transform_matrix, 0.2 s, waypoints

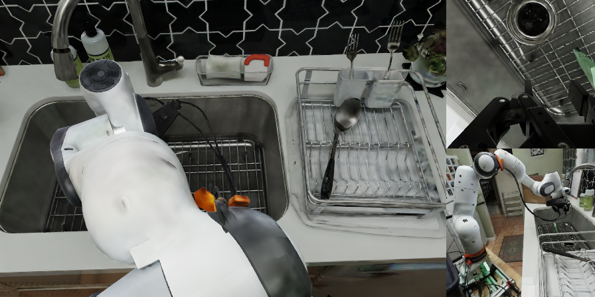R 658 -235 33, 26 -13 -96, -15 97 -17, 46. Camera 138 -32 778, 37 -38 -85, -74 -67 -2
matrix: -0.954 -0.153 0.257 0.658 -0.190 0.974 -0.126 -0.235 -0.231 -0.169 -0.958 0.033; gripper: 0.046

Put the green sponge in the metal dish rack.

matrix: -0.947 -0.249 0.205 0.673 -0.279 0.950 -0.137 -0.232 -0.161 -0.187 -0.969 0.010
